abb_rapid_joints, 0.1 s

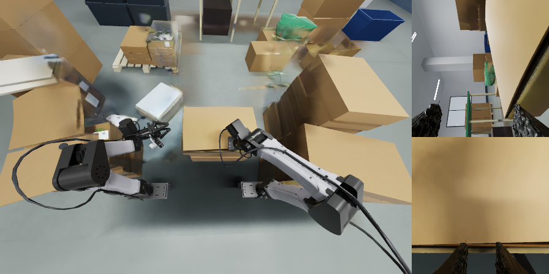R joints 36 81 56 -51 9 35, 241 -167 129, 27 0 -96, -1 -100 -1, 25. L joints 11 102 32 40 77 118, 335 205 151, 37 -92 -10, -6 9 -99, 59. Camera 57 -1 752, 34 -1 -94, -2 -100 1
T_ROB_R: MoveAbsJ [36.3,81.2,55.6,-51.3,8.9,35.4], vmax, fine, tool0;
T_ROB_R: g_MoveTo 24.9;
T_ROB_L: MoveAbsJ [10.8,101.8,31.8,40.2,76.9,118.2], vmax, fine, tool0;
T_ROB_L: g_MoveTo 59.3;

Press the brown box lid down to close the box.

T_ROB_R: MoveAbsJ [35.2,67.2,57.5,-64.7,11.0,33.8], vmax, fine, tool0;
T_ROB_R: g_MoveTo 60.0;
T_ROB_L: MoveAbsJ [10.8,102.2,31.6,41.2,77.2,117.9], vmax, fine, tool0;
T_ROB_L: g_MoveTo 60.2;
